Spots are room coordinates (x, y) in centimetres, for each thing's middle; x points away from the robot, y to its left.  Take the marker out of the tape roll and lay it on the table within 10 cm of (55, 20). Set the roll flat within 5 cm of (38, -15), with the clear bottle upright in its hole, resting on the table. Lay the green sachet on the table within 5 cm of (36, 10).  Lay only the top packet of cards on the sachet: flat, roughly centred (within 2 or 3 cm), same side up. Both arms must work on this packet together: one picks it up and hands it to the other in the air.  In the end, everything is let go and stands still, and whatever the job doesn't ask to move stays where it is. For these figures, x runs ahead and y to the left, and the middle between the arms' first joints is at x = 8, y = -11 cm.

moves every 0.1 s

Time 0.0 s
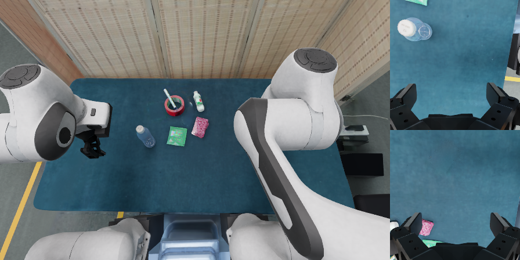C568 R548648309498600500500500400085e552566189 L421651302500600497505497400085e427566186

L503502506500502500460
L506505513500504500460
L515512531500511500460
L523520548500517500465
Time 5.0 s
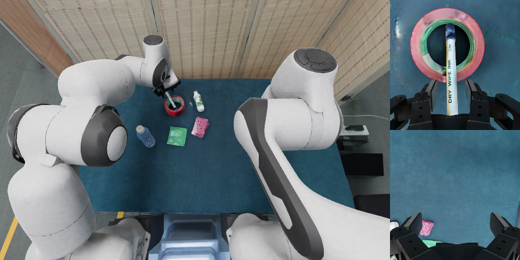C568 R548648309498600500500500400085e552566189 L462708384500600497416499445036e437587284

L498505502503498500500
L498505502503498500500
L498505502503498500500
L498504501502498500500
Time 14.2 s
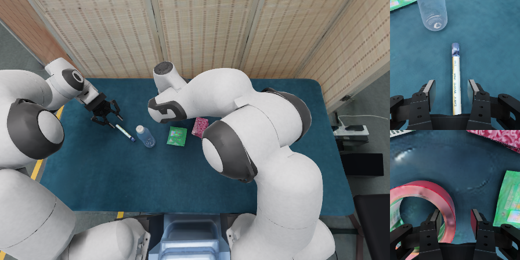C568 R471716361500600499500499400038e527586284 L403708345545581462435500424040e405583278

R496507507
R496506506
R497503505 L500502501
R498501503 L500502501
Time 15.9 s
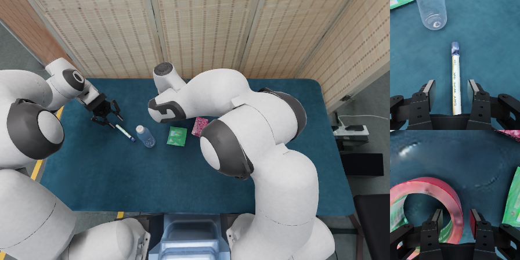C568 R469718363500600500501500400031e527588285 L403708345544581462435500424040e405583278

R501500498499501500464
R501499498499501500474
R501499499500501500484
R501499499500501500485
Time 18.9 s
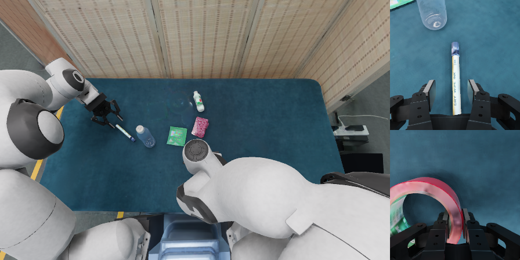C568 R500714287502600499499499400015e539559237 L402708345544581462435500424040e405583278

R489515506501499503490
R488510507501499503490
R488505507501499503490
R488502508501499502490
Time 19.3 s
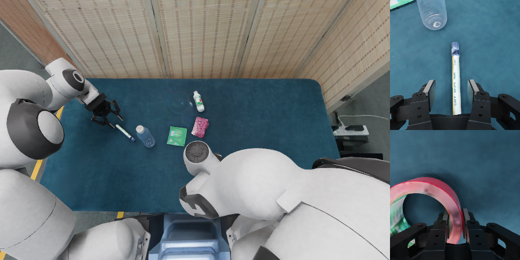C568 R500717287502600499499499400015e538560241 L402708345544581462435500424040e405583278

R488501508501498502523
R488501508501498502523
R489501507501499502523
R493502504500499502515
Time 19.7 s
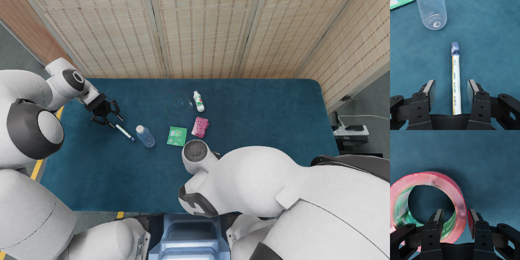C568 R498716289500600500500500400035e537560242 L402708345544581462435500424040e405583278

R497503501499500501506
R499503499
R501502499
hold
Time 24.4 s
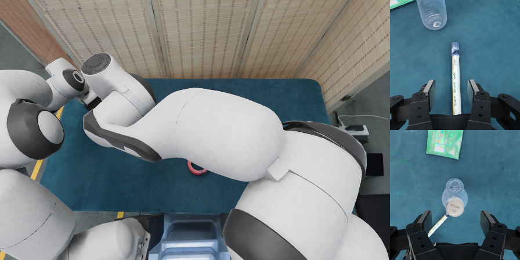C568 R441667325498600500502500400062e530565254 L402708345544581462435500424040e405583278

R498505506500502497500
R498505504
R498503503
R499501502
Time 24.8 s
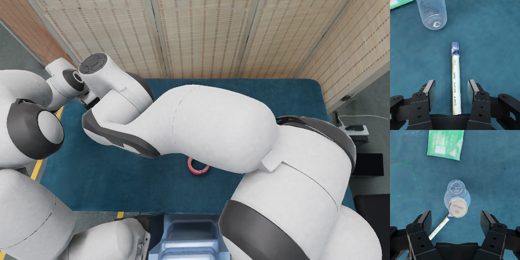C568 R440669326500600499500499400062e529566256 L402708345544581462435500424040e405583278

hold
R501498500
R502498499
R502499499
R502499499
R502499499
R502499499
R502499499
R502499499
R502507498
R501516496
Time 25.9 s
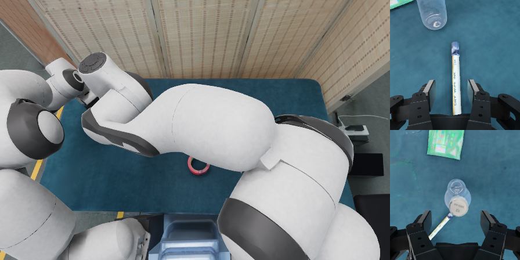C568 R440669326500600499500499400062e529566257 L402708345544581462435500424040e405583278

R501523496
R500526497
R497526499
R496524501
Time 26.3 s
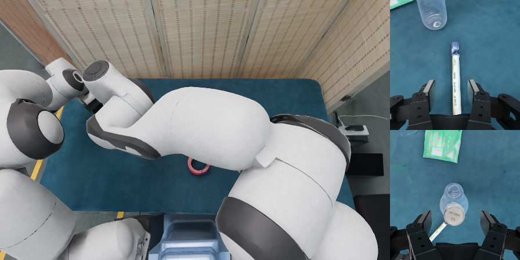C568 R441674324502600499500499400062e528567257 L402708345544581462435500424040e405583278

R495520502
R495518503
R495517503
R495516503
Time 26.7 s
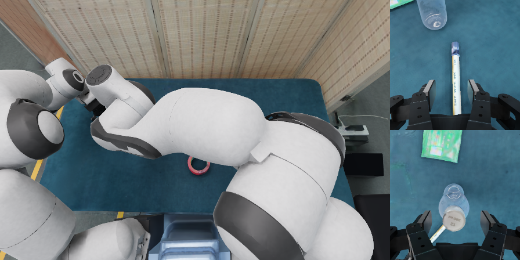C568 R441678324502600499500499400062e528568259 L402708345544581462435500424040e405583278

R495517502
R495514502
R495511502
R495508503
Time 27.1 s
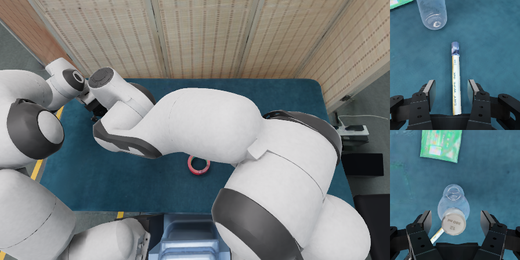C568 R441680324502600499500499400062e527568260 L402708345544581462435500424040e405583278

R495507503
R496506502
R498505501
R499503500
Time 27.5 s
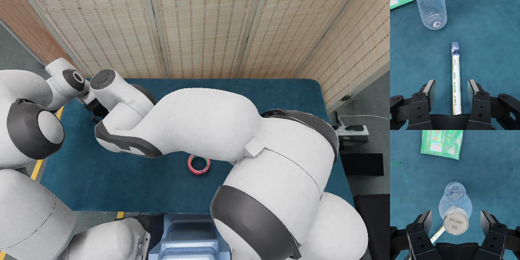C568 R440682325500600500500500400062e527569260 L402708345544581462435500424040e405583278

hold
hold
hold
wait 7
R500498500500500500460
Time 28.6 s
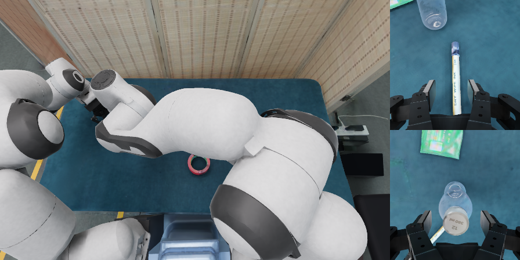C568 R440682325500600500500500400060e527569261 L402708345544581462435500424040e405583278

R500498500500500500460
R500499500500500500460
R500498500500500500460
R500499500500500500460
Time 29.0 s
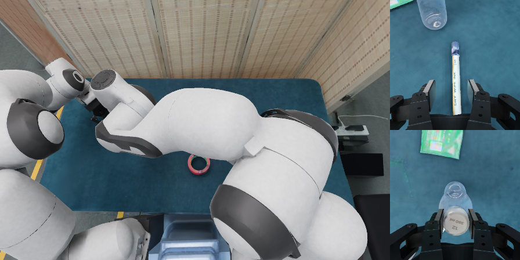C568 R440682325500600500500500400030e527569261 L402708345544581462435500424040e405583278

R500499500500500500470
R500499500500500500471
R500499500500500500471
R500499500500500500471
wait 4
R500494500
R500488500
R506472497
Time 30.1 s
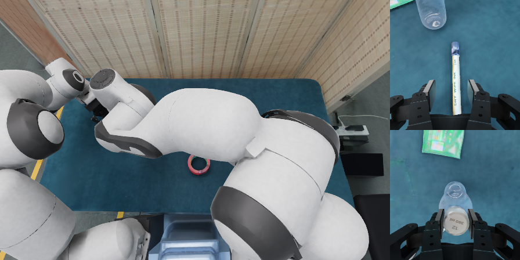C568 R440680326500600501500501400029e528568259 L402708345544581462435500424040e405583278

R512458494
R533451484
R553450475
R572457467
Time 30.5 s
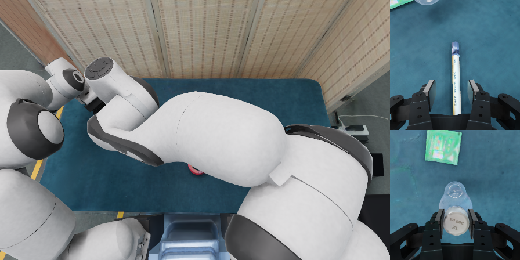C568 R444669324500600501499501400029e531564252 L402708345544581462435500424040e405583278

R585464461
R592477457
R595487456
R595499455
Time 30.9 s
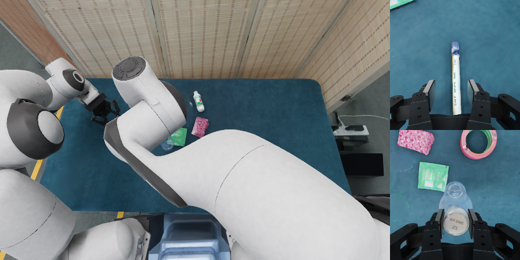C568 R469659313500600500499500400029e542558226 L402708345544581462435500424040e405583278

R594507455
R584513458
R575516461
R555514469
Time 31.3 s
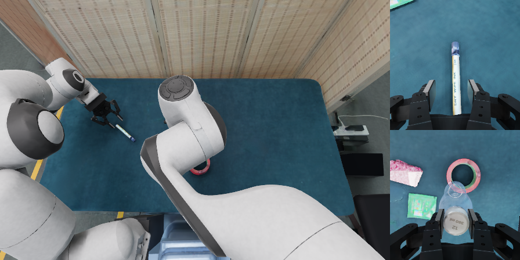C568 R493662303502600500499500400029e550560206 L402708345544581462435500424040e405583278

R538511476
R521506484
R509504490500498502490
R503503493499498502490
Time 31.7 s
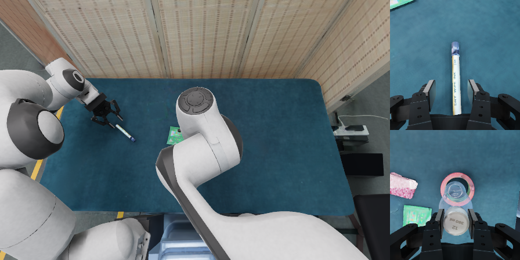C568 R500663299502600501499501400029e553563198 L402708345544581462435500424040e405583278

R500503495499498503490
R499503496499498503490
R499503496499498502490
R500502497
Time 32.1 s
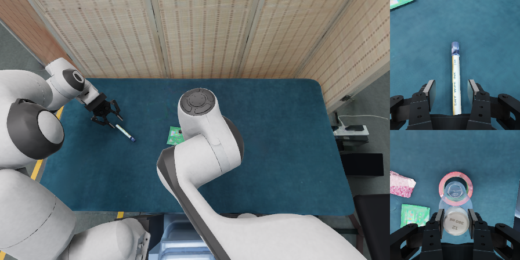C568 R500664298501600500500500400029e553563197 L402708345544581462435500424040e405583278

hold
hold
hold
hold
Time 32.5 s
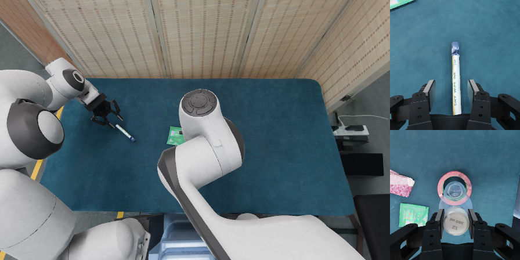C568 R500664297500600500501500400029e554563197 L402708345544581462435500424040e405583278

hold
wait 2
R501508501
R501515501
R501524501
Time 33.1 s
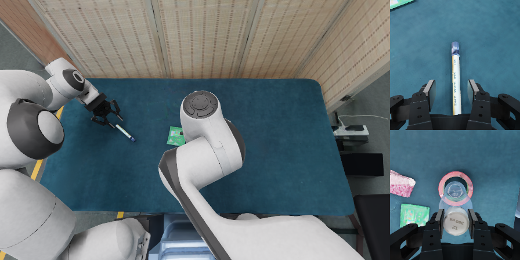C568 R501666298500600501500501400029e553563197 L402708345544581462435500424040e405583278

R500530500
R499525500
R497524500
R496521501
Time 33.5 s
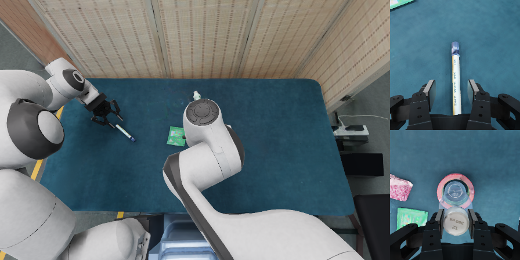C568 R502672298500600501500501400029e553562199 L402708345544581462435500424040e405583278

R496520501
R496517501
R496516501
R496514501
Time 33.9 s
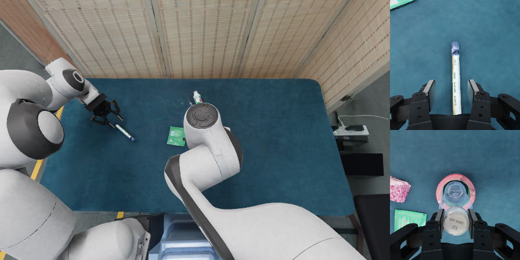C568 R502676298500600501500501400029e552561202 L402708345544581462435500424040e405583278

R496514501
R496512501
R496512501
R496513501
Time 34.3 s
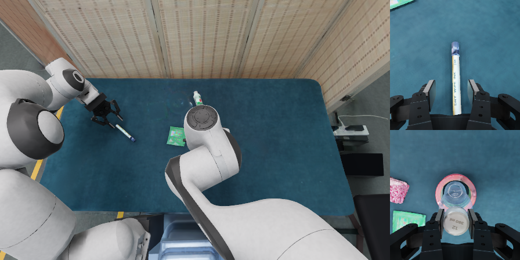C568 R502679298500600501501501400029e551561204 L402708345544581462435500424040e405583278

R496511501
R496509501
R496506501
R496504501
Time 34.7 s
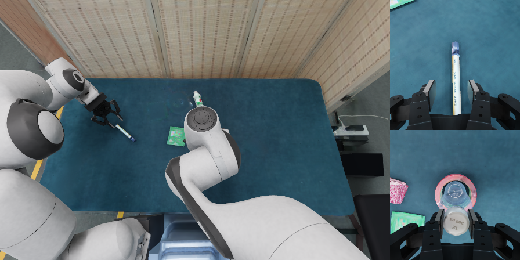C568 R501680298500600501501501400029e550560205 L402708345544581462435500424040e405583278

R497504501
R497503501499500500533
R497503501499501500533
R498502502499501500533
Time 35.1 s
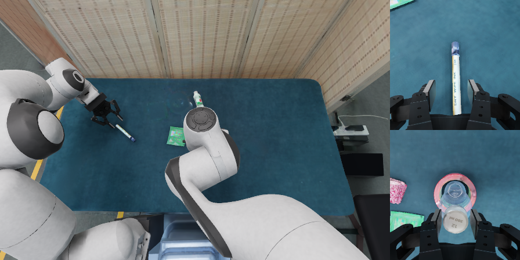C568 R501681297500600501501501400042e550560206 L402708345544581462435500424040e405583278

R498501502499501500525
R498500502499500500516
R498499502499500500507
hold
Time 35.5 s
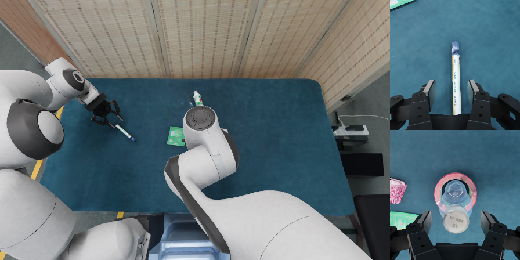C568 R500682298500600500500500400062e549560207 L402708345544581462435500424040e405583278

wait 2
R501499498
R502499498
R502499498
R502499498
R502499498
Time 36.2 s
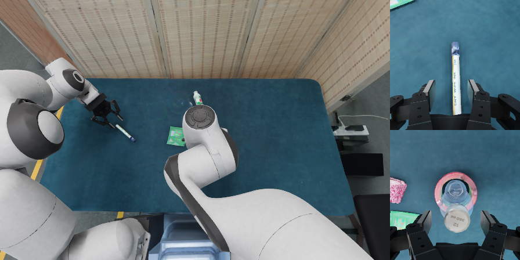C568 R500682298500600500500500400062e549560208 L402708345544581462435500424040e405583278

R501499499
hold
hold
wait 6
R501492500 L506500500500498502526
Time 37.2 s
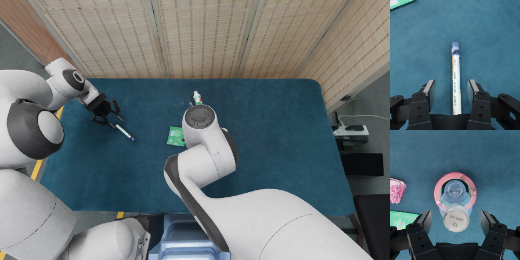C568 R500681298500600499500499400062e549560207 L403708345544581462435500424042e406583278

R501485500 L511500499500496503526
R503466499 L528500497501489508522
R504450498 L544501494502482512513
R520448489 L564500489503475517500
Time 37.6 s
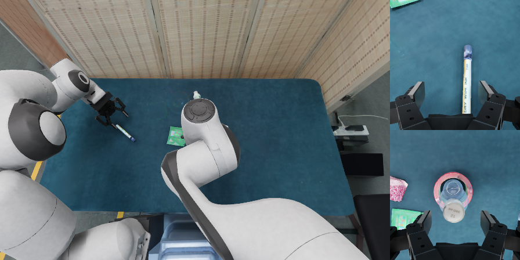C568 R501673297500600498500498400062e552562201 L410710347544584467444497417066e409581277

R534453480502498500500 L577497482503470521500
R538469477503498500500 L584494477503467524500
R535482479503498500500 L585492473504465525500
R525494485503498500500 L583491472505464525500
